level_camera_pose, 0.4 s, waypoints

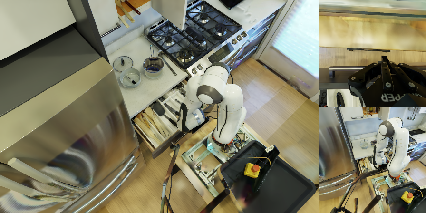R 227 1466 549, 19 96 -22, -77 1 -64, 1. Camera 1431, -1 89 46, 100 1 0
R557867387519596478423501436001

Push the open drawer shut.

R556880388519596478423500436002
